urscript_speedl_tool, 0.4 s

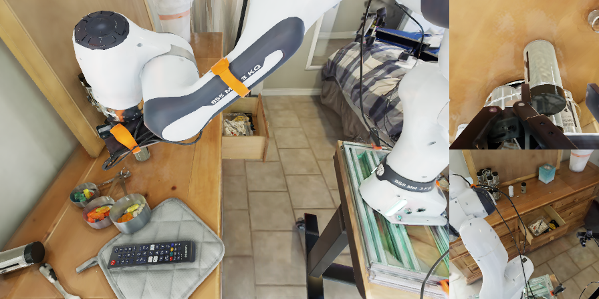R -252 380 451, -27 88 38, -85 -2 -53, 55. Camera 485, -1 69 73, 100 2 0

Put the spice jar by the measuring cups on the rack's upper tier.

speedl(in_tool([0.000, -0.002, -0.001, -0.01, -0.01, 0.00]), a=5)
rq_move(97)
